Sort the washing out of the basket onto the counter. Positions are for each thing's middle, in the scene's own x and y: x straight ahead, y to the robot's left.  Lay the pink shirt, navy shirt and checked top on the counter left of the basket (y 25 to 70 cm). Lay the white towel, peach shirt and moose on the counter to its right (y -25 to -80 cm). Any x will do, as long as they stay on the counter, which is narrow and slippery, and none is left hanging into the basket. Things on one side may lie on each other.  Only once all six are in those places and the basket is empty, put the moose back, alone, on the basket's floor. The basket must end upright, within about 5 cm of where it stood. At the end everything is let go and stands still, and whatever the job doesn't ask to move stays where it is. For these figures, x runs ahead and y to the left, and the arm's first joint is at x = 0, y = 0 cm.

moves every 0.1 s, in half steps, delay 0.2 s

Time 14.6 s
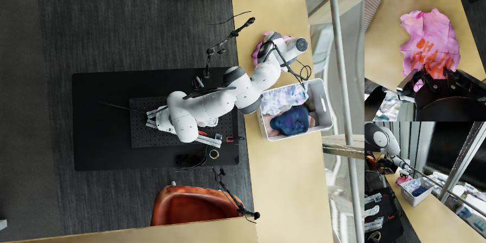C589 R644987360490599513420484558052e571859289

R524516505497494492536
R521518504495494494529
R516518505496496495520
R510518507498496497511
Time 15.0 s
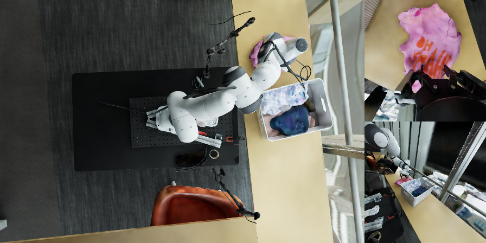C589 R646987359491599512419486557076e572860289

R506512505
R504506502
hold
R500496497
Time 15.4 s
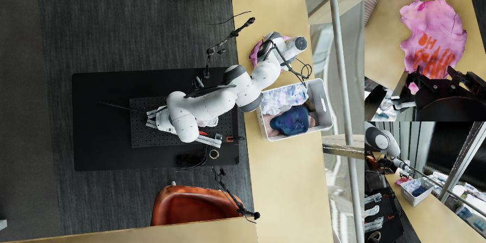C589 R647990361492599511418487556088e572862291

R498494497
R498494497
R498496497
R498496497
R498496497
R498496497
R498496497
R498496497
R498496497
R496496495
R496496495
R495496496
R495498496
R493500498
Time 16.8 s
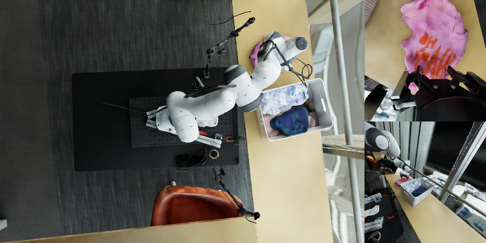C589 R648990361493599511418488556088e573863291

R493500498
R493500498
R493500498
R494498499
hold
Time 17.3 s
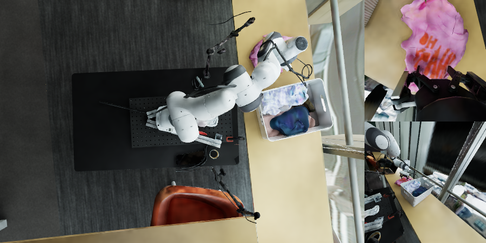C589 R647990360492599511418488556088e572862291

hold
hold
hold
hold
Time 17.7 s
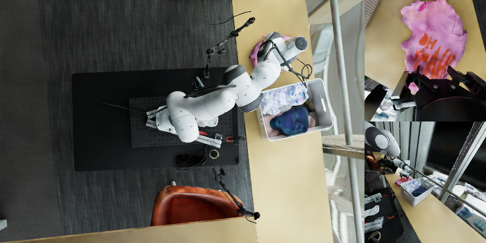C589 R647989360492599511418488556088e572861291

R500472500
R500442500
R500408490
R500384480
R498374448501502502478
R495374421501502502478
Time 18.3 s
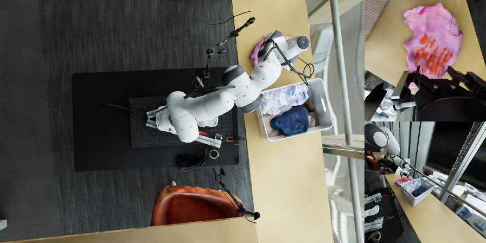C589 R648980360493599510418488556088e570857288

R493380389502502503480
R492386368502502503490
R492406355502506503500
R491422350501510502500
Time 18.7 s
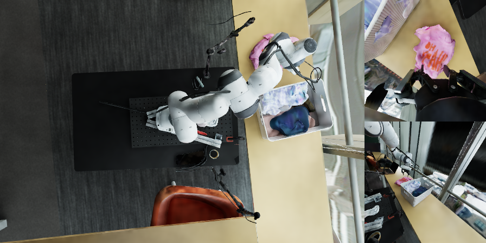C589 R650962346493599510418489556065e563845281

R491450353500524500500
R492472358496536498500
R493492362493544498500
R498504366494552495500
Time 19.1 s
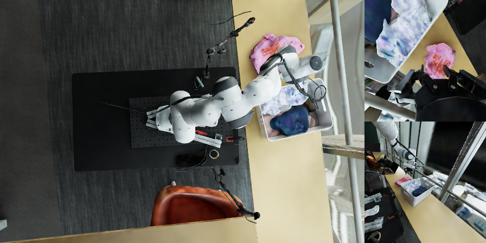C589 R650952321493599508423489563065e556836272

R506510370494556492500
R510512369494558492500
R513510369493556490500
R516508369493556490500
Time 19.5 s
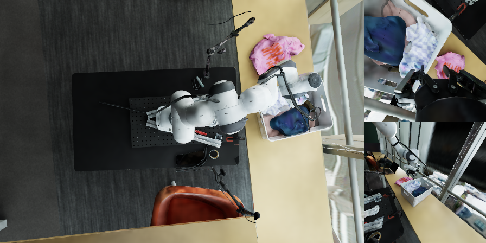C589 R649953299494600504441493580065e551832268

R518506385493550490500
R519506403493544490500
R519502443493528490500
R519500475496516491500
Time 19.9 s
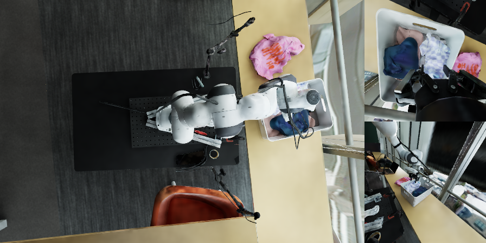C589 R649955279496600502462497593065e549831264

R519498498497510492500
R519496505498506491500
R519496505498504491500
R519498505498504491500
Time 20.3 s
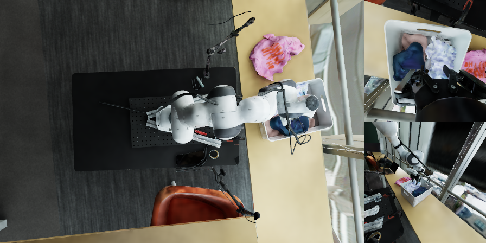C589 R649955275497600501468498595065e548830263

R514498505498504494500
R508500504
R504500502
hold
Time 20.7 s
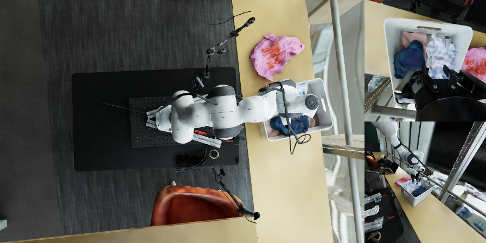C589 R651954276500600500469500595065e548830264

hold
hold
hold
hold
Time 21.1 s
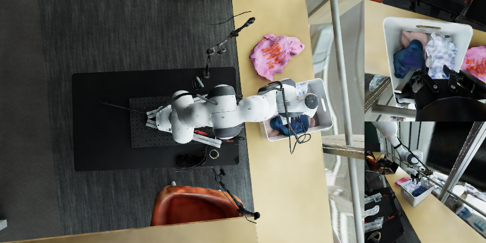C589 R651954276500600500470500595065e548830264

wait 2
R519510521500506500500
R538520539500512500500
R544542544500512500500
R549564541501510502500
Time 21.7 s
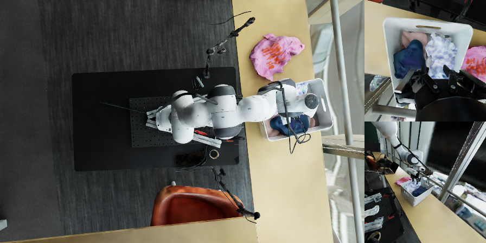C589 R652955277501600499472501596065e549831264

R541580524501506502500
R534588509
R528584501
R526578501
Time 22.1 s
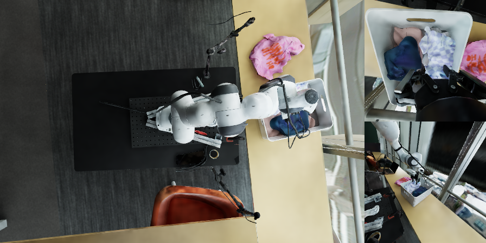C589 R654963282501600500475500597065e554834266

R524572502
R524570505
R524552505
R522536503
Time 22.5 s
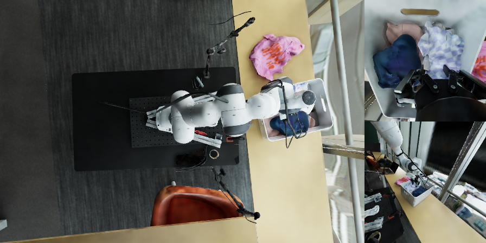C589 R655973282500600500475500597066e559838266

R520528503498502501460
R520526503498502501460
R517524502500502503460
R513522500501502502460
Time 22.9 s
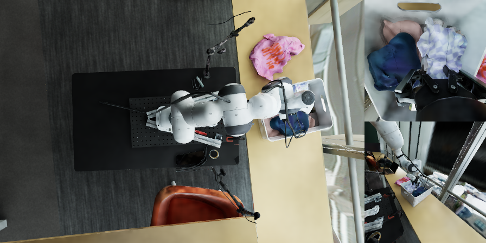C589 R656974282501600500475501597055e561839266

R512520499501502502460
R510520500501502502460
R510520500501502502460
R510520500
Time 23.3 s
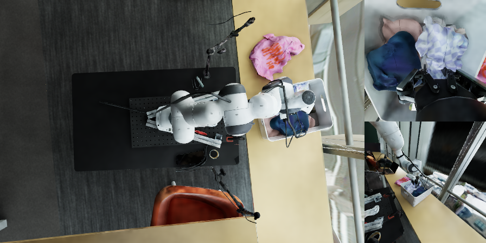C589 R656975282501600499475501597053e561840267

R510520500
R510520500
R510520500
R510492500
R508466501
R507440500
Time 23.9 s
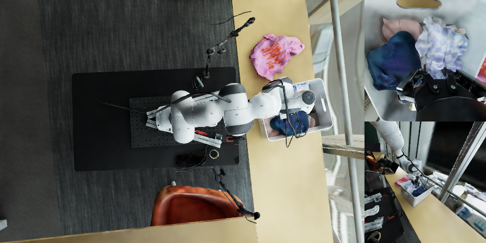C589 R657975282501600499475501597053e561840267

R503416498
R499388496
R497368492
R497340490
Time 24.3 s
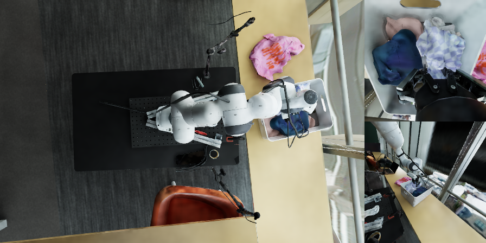C589 R659968282502600499476501597053e558838266

R496322485
R498314484504500505490
R498314484505498506490
R494340489505498506490
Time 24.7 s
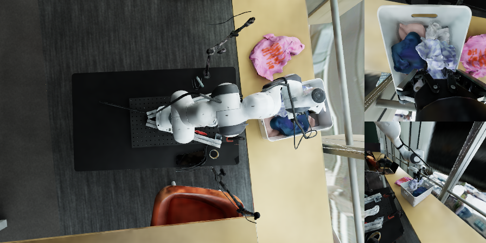C589 R661946280503600497477503597053e551832266

R494366492508496507490
R492416499508496507490
R490454503508496507490
R489480506508496507490
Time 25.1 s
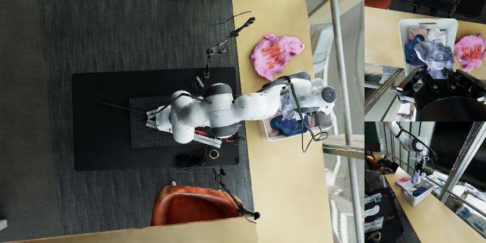C589 R661925277503600496478504597053e545828265

R489490506508496507490
R490490507508496507490
R490490507508496507490
R494488505506496505490
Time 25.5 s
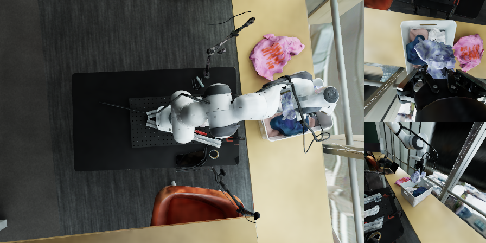C589 R661924277502600497477504597053e544828265

R498488504505498504490
R501492504
R501496504
hold
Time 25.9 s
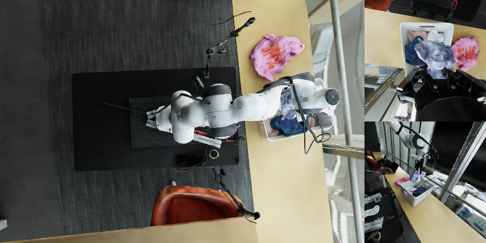C589 R660922278500600499476501597053e544828264

hold
hold
hold
R502504499
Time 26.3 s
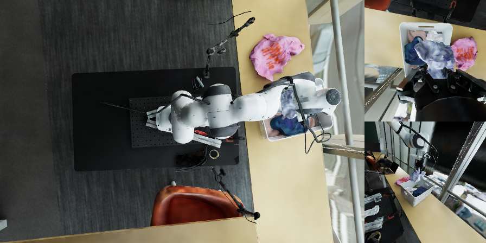C589 R660922278500600500476500597053e544828264

hold
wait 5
R502498529
R501498560503502500490
R501500607
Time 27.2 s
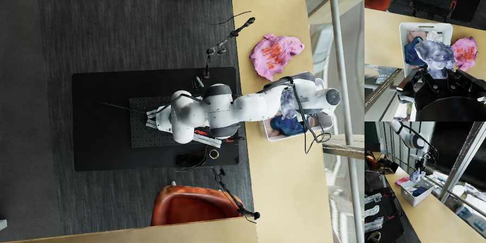C589 R660922278500600500476500597053e545828265

R501500643505504504490
R499502670504506505490
R500502681505506506490
R503510682505506506490
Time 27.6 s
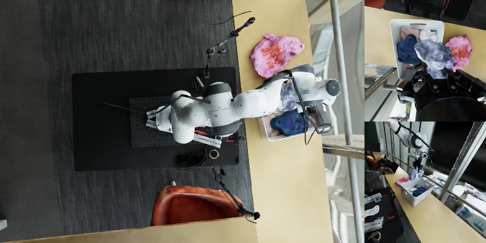C589 R660922296499600502476497597053e547830268

R504518680505506506490
R508540672505508506490
R509560667505508506490
R509590654504508509490
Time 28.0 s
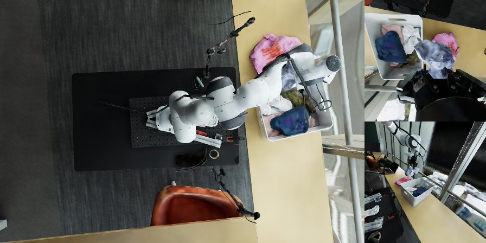C589 R659923324497600506477494597053e552834275

R511612646505508506490
R515630635505508506490
R517640628505506504490
R520632618506506501490
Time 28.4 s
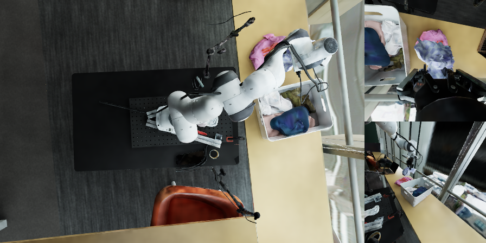C589 R658938345492599508480491597053e561844283

R519622611504506499490
R519604604503506498490
R517592598
R518578579501504494490
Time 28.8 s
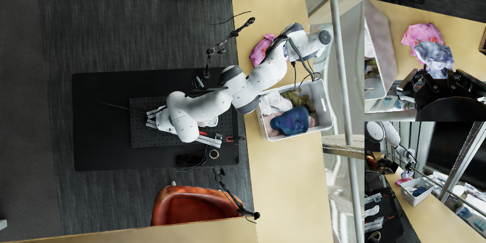C589 R658957361489599511482488597053e569856290

R519570561500502493490
R519566538498502494490
R519566521497502492490
R516550511495502494490
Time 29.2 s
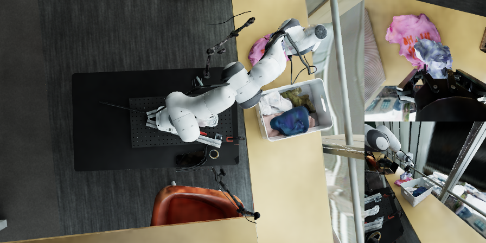C589 R658968370489599513482485597052e572866295

R510536507495502494490
R506524505495500494528
R506516505494500492528
R505512504494500492528
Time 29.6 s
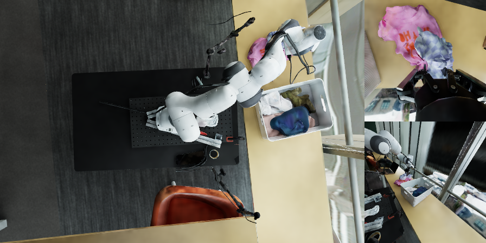C589 R659972371489598513483485597052e574870296

R505512504494500492521
R504510505495500494513
R502508503496500495500
R502504499
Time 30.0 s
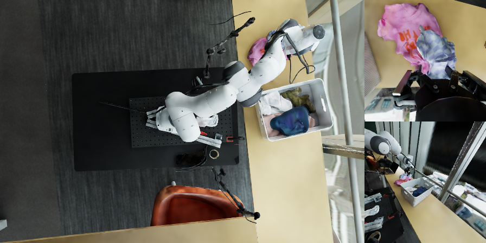C589 R660974372491599512483486598080e573870297

R502500496
R502498493
R501498494
hold
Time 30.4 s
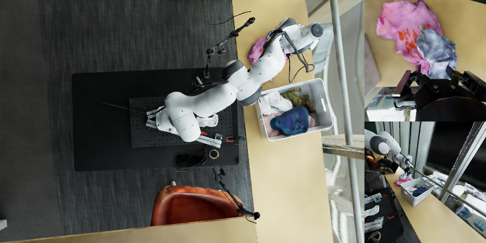C589 R660974372492599511482488598080e573871298

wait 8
R496498501
R496498501
R496498501
hold
hold
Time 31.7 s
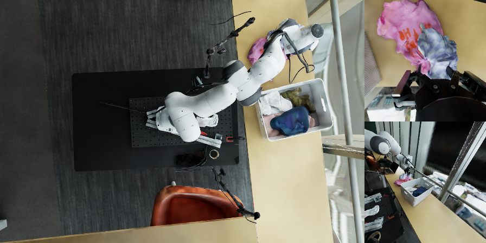C589 R660974372492599511483488598080e573870298

hold
R499468498
R498436497
R496404478498500501474
R493386458497500502474
R488396406496500505477
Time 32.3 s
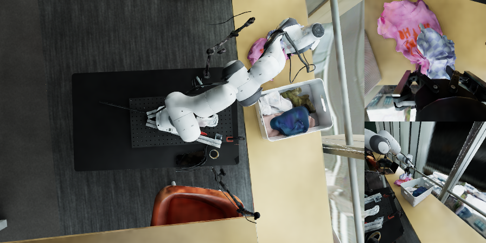C589 R661969372494599512483487598078e572867296

R483416362496500505486
R478442326498498507500
R473460307500498507500
R470472319502492506500
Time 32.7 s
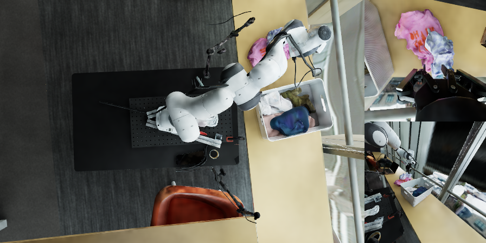C589 R664955357495599510483489598055e569857289

R472480335504486502500
R473488359502470499500
R475494375502458496500
R480500385501450494500
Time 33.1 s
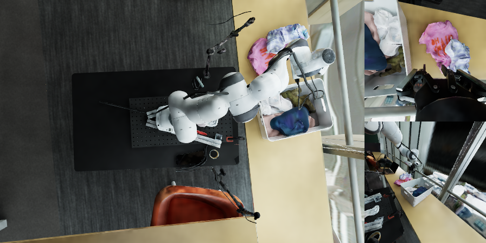C589 R662951329492599508478490597055e565846278

R486502383500446493500
R490504379500444493500
R495504375498442491500
R497504374498442491500
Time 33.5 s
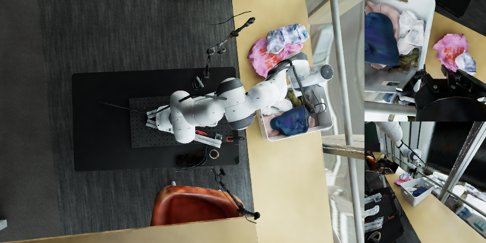C589 R660952311492599506454491588055e561840271

R500502374497442490500
R499502377497442490500
R499502377497440490500
R500500379497440490500
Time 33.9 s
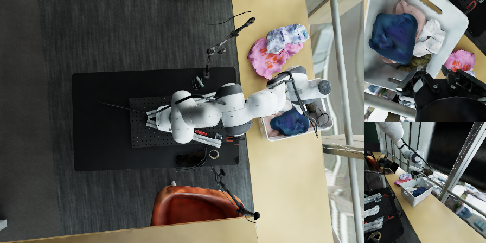C589 R660954291494600503431494572055e558837265

R502500378497440490500
R503500389498446491500
R503500399498450491500
R504496436500466493500
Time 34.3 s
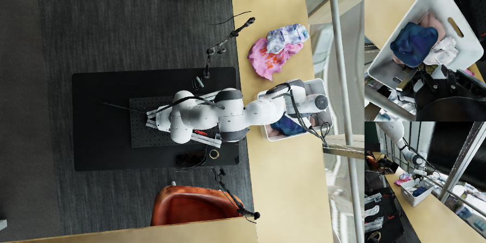C589 R659955272497600501413497550055e555835260

R507494470498480494500
R508492494499488496500
R509492506499492496500
R511492504500494497500
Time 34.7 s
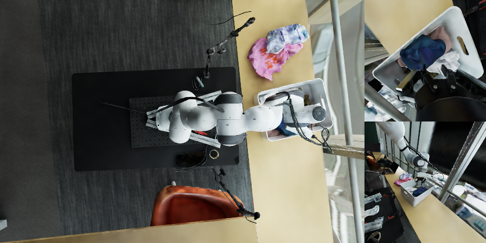C589 R659956263498600500408499539055e554834257

R512492499
R510494497
R508496497
R508498497
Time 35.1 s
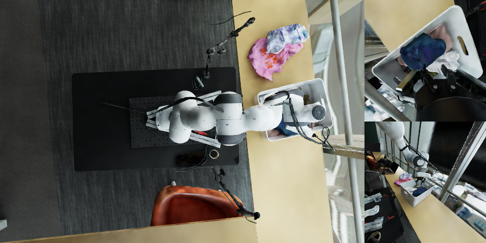C589 R659955264499600500407499536055e554834257

R505498496
R505500496
R504500499
R504500499
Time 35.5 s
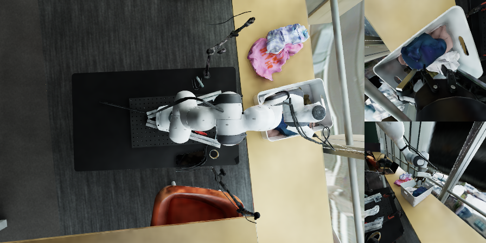C589 R660955264500600500407500536055e554834257

R504500499
hold
hold
hold
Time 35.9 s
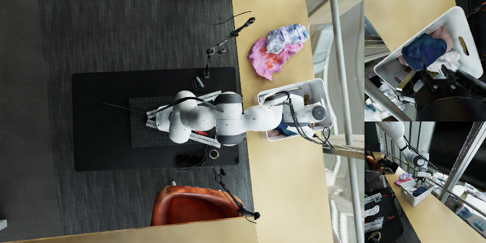C589 R660954263500600500407500536055e554834257

hold
hold
R500504503
R500504503
R500504503
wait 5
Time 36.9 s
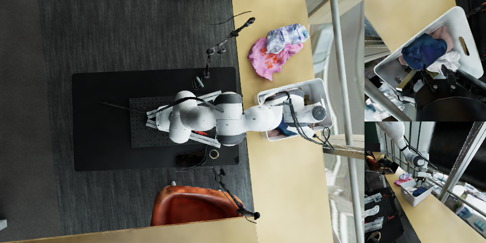C589 R660955263500600500407500536055e554834257

hold
R510520493
R518542481
R523562477
R526574475
R525578483
R521574491
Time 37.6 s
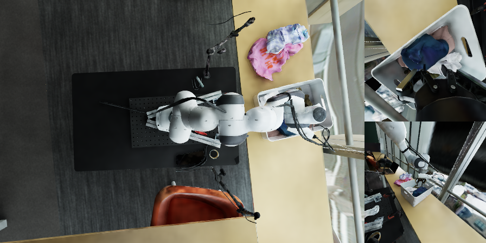C589 R661961261498600500407498536055e558837256

R516570498
R513566497498500494500
R512544499498500494500
R512526499498502494500
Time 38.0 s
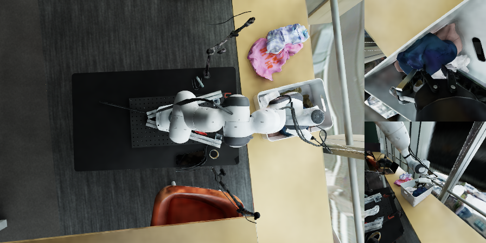C589 R662972260497600501407497536055e563842255

R510512500499502496460
R507510500499502496460
R507512500499502496460
R500516500499502496460
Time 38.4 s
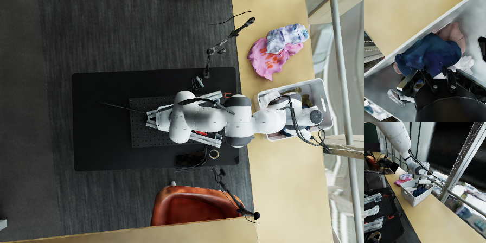C589 R664973260499600500406499535043e565843255

R498516501499502498467
R499512498499504498476
R499506496499502498486
R498502494499502498489
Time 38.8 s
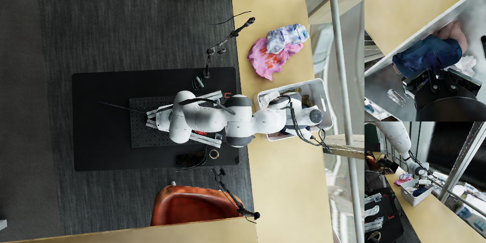C589 R664975261499600500407499535011e565844255

R498500494499502498490
R498500494499502498490
R498500494
R496500495
